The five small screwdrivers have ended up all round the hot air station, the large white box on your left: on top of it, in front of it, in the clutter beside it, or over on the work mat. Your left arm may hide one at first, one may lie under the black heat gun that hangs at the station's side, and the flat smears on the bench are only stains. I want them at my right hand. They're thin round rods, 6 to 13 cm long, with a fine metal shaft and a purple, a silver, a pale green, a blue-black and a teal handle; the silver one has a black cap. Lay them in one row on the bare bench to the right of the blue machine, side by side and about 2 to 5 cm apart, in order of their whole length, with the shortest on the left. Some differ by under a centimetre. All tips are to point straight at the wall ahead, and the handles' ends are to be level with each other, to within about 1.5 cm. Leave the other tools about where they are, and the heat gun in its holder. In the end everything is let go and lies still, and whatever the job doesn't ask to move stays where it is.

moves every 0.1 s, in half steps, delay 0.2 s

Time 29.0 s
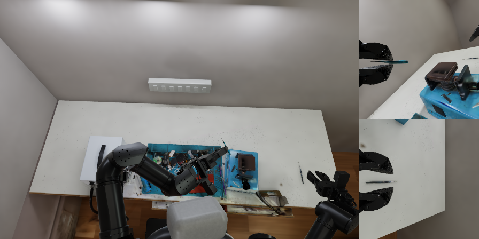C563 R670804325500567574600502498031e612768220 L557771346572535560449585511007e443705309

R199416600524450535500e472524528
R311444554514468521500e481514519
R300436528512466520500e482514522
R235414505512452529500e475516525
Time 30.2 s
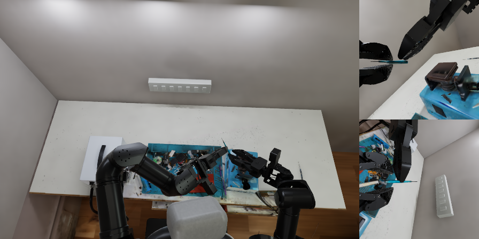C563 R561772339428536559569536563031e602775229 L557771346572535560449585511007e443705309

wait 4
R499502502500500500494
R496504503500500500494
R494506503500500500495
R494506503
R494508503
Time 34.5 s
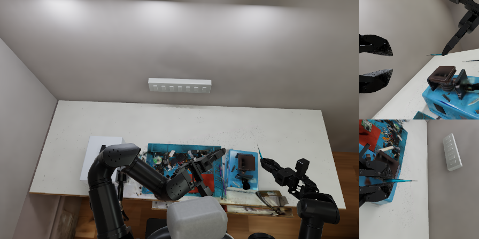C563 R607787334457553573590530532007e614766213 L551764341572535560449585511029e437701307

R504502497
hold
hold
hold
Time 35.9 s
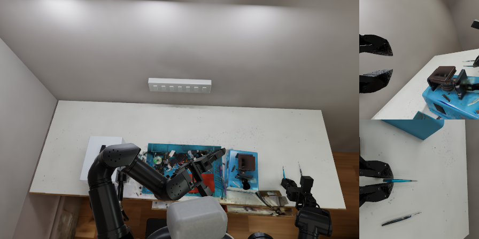C563 R646831320501574568600503496007e610765203 L551764341572535560449585511029e437701307

hold
R497512501
R499524502
R499534497
R499526497
R498518499
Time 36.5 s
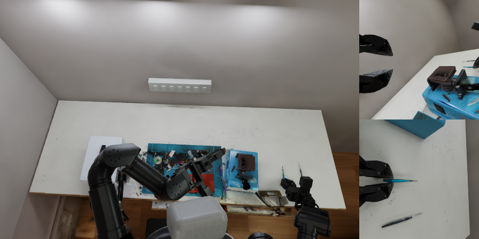C563 R646833320500573568600503496007e610766203 L551764341572535560449585511029e437701307

R499508502500500500514
R498502499500500500512
R500500500498500499510
R501500498
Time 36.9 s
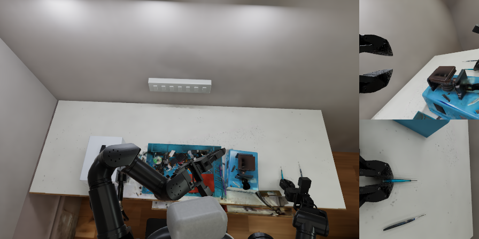C563 R646836320500573568600504496011e609766204 L551764341572535560449585511029e437701307

R502470501
R500440500
R503404504504500497514
R504388502501500498514
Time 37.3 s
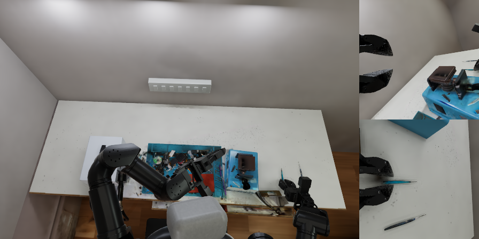C563 R645833320500574567600504495017e610766204 L551764341572535560449585511029e437701307

R505378503501500498511
R506374505
R504422505
R504468505
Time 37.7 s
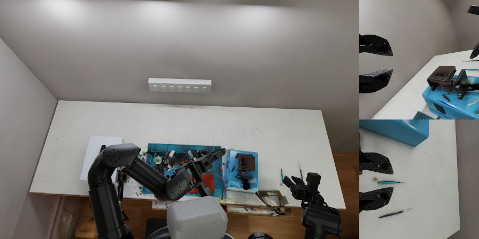C563 R645812319500574567600504495030e613763203 L551764341572535560449585511029e437701307

hold
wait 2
L500502500497500501500e498500499
L501510503496500503500e496500500
L499520506495500506500e494504499
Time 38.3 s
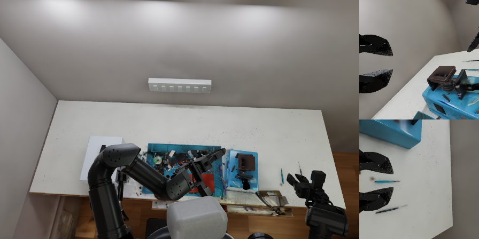C563 R646805320501573568600503495031e615762204 L551764341572535560449585511029e437701307

L497532510491502509500e489504499
L493540512488502510500e486506497
L489548517486502513500e486508497
L485556515484502517500e484510496
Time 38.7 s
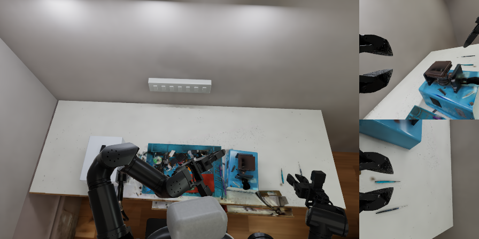C563 R646805320501574568600503495031e615762204 L551769341571542556445583507029e435701307

L477560517484502518500e481510497
L469566515483504520500e480512496
L459570517481504524500e478514495
L449572516480504526500e476514494
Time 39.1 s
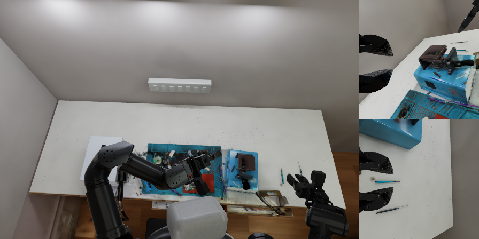C563 R646805320501574568600503495031e615762204 L548782342566557548435576500029e432703306

L440570516481504528500e477514492
L425572513480506530500e477516492
L414570509481506533500e475516491
L399568508480506534500e473516491
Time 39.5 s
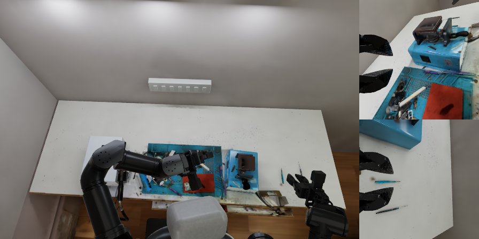C563 R646805320501574568600503495031e615762204 L537797343555576535421561493029e427706305

L390564503480508534500e474516489
L377558506481508535500e474514489
L368552501481508535500e474514489
L360542499483508536500e475514487
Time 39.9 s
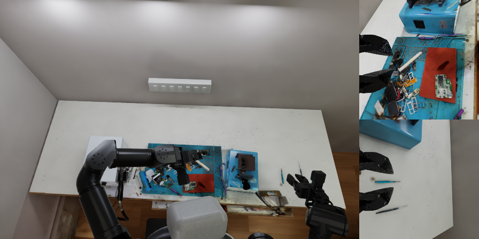C563 R646805320501574568600503495031e615762204 L516811342535592519408537492029e422709303

L355534496483508536500e475514487
L354526494483510536500e477514488
L353520491484510535500e479514489
L359512489483508532500e480512487
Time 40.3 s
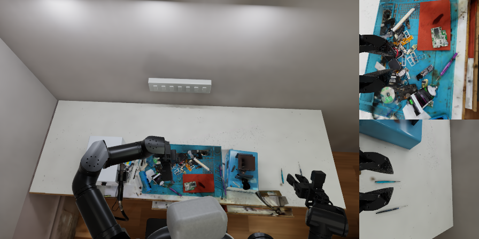C563 R646805320501574568600503495031e615762204 L487820340510599504401510496029e417712301

L363506489484508530500e481510488
L374500490488508527500e483508489
L386496490490508524500e483508489
L399494490489506521500e487508491
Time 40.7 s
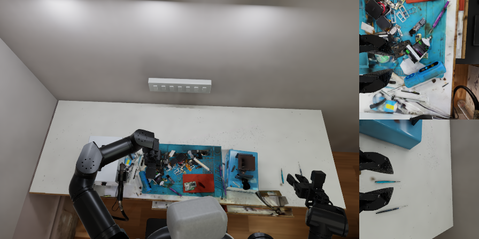C563 R646805320501574568600503495031e615762204 L459822336486599493401487505029e413714299

L414492491491506518500e490506493
L431492493493504514500e492504494
L449494494494502511500e494504495
L471496499497502505500e495502497
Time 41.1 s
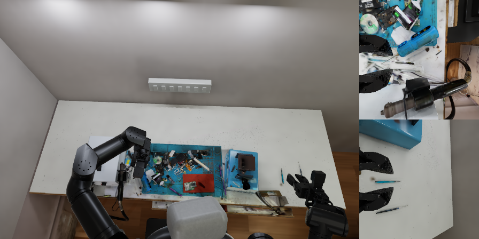C563 R646805320501574568600503495031e615762204 L439821334471595487404473512029e411715297

L488498501e498500499
hold
hold
hold
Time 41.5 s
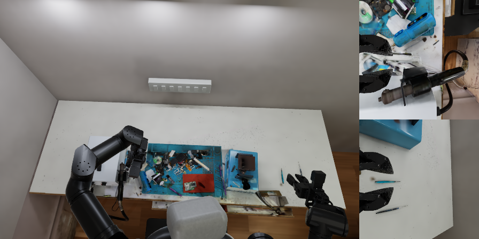C563 R646805320501574568600503495031e615762204 L434820333468594486406470514029e410716296

hold
L498502499496498498500
L497508496493498496500
L497510496492498494500
L496512495492498494500
L496506498
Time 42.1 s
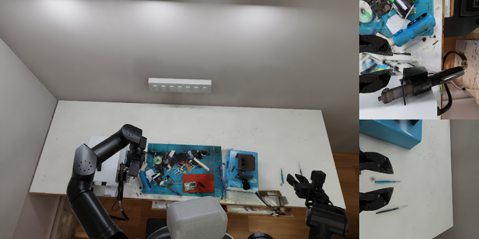C563 R646805320501574568600503495031e615762204 L433821333470594483405472514029e411716297

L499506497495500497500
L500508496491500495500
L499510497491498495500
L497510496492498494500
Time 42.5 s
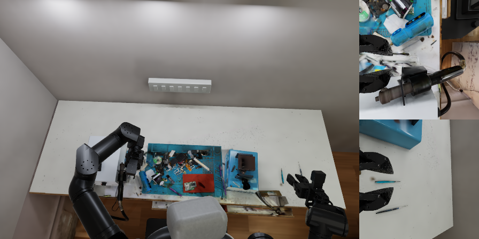C563 R646805320501574568600503495031e615762204 L433822332473594478404476515029e413718298

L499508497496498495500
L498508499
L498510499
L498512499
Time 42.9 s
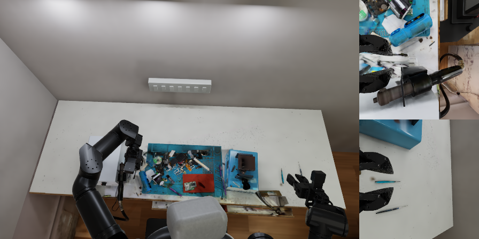C563 R646805320501574568600503495031e615762204 L432824332477594474403480514029e415719299

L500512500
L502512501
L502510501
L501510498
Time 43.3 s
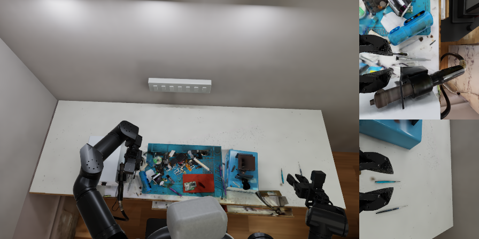C563 R646805320501574568600503495031e615762204 L431826332476594474403479514029e416721299

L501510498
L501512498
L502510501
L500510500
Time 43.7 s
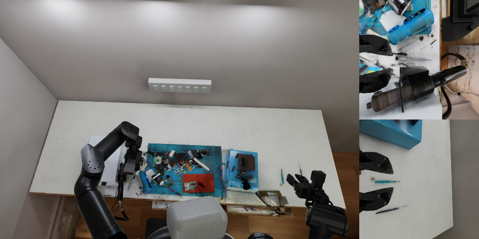C563 R646805320501574568600503495031e615762204 L431828332476594474403479514029e416722299

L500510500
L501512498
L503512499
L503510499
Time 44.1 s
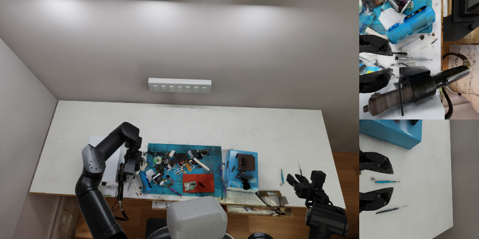C563 R646805320501574568600503495031e615762204 L430830332476594474403479514029e417723299

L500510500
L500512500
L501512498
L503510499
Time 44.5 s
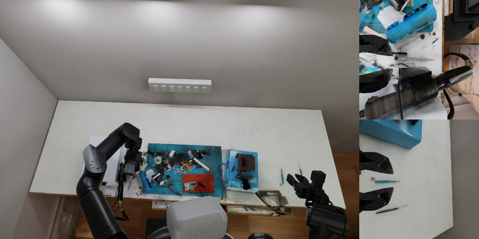C563 R646805320501574568600503495031e615762204 L430832332476594474403479514029e418724300

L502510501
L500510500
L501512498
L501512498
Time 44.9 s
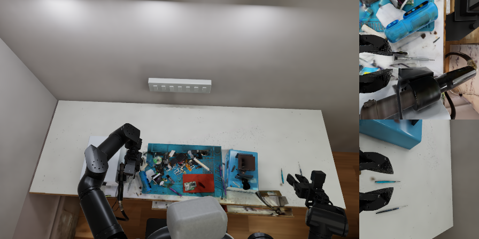C563 R646805320501574568600503495031e615762204 L430834332476594474403479514029e419725300

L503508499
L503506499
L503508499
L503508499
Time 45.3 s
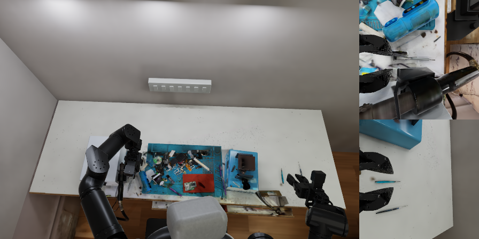C563 R646805320501574568600503495031e615762204 L429836332476594474403479514029e419726300

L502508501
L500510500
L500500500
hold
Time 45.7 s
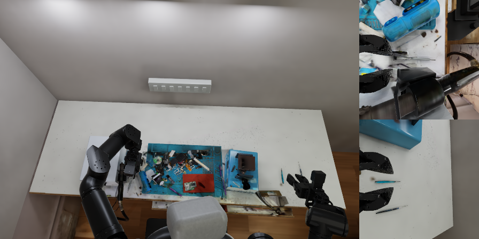C563 R646805320501574568600503495031e615762204 L429837332477594474403480514029e420727300

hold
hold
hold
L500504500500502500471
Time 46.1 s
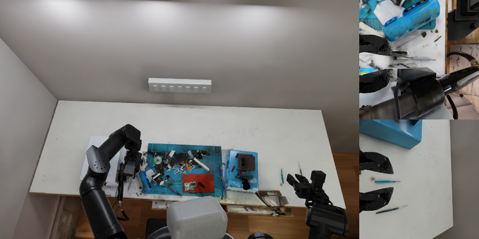C563 R646805320501574568600503495031e615762204 L429837332477594474403480514029e420727300

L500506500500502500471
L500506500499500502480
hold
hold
